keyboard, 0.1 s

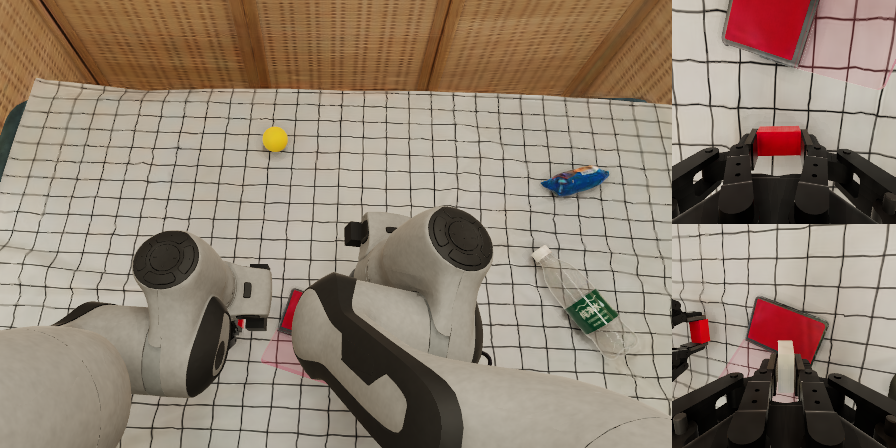R 15 740 157, -32 95 0, 95 32 1, 14. L -167 819 159, 3 100 1, -1 1 -100, 35. Camera 870, 0 93 37, 100 0 0

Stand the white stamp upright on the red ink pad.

R> d1 f1 x13 L> f3 x18
